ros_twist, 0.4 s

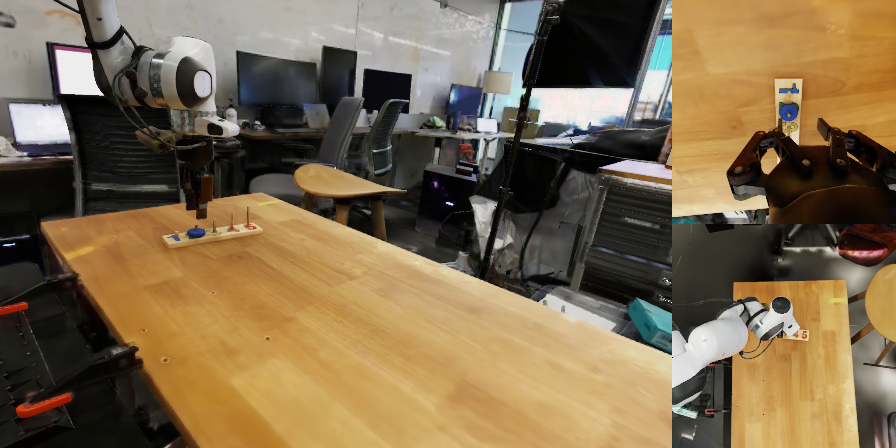R 481 300 60, -1 0 -100, 9 100 0, 64. Camera 126 -507 334, 66 68 -32, 73 -68 8

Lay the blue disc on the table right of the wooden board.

twist: {linear: {x: -0.003, y: -0.005, z: -0.002}, angular: {x: 0.00, y: 0.00, z: 0.00}}
gripper: {position: 0.064}
